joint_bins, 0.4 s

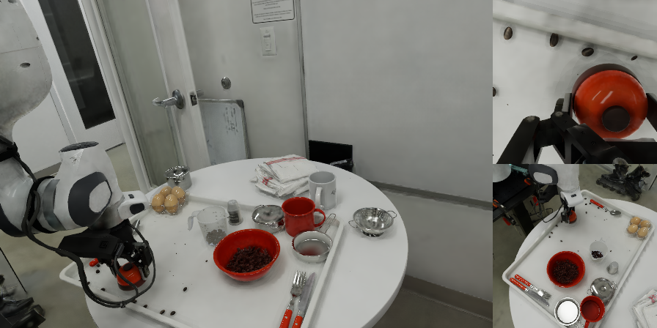R joints 9 34 -1 -144 -22 180 11, 411 99 47, 1 0 -100, -35 94 0, 68. Camera 120 -516 576, 72 55 -43, 54 -83 -14

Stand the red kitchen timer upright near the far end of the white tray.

128 128 128 128 128 128 128 86
